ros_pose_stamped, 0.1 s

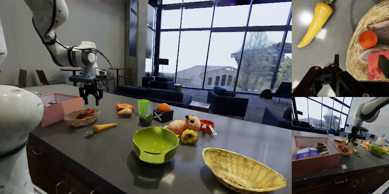R 482 172 131, 2 0 -100, -22 98 -1, 68. Camera -127 -444 382, 89 39 -23, 41 -91 4
pose: {position: {x: 0.4818, y: 0.1724, z: 0.1313}, orientation: {x: -0.110, y: 0.994, z: -0.002, w: 0.012}}
gripper: {position: 0.0685}

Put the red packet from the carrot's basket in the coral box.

pose: {position: {x: 0.5019, y: 0.2156, z: 0.1306}, orientation: {x: -0.221, y: 0.975, z: -0.003, w: -0.001}}
gripper: {position: 0.0678}
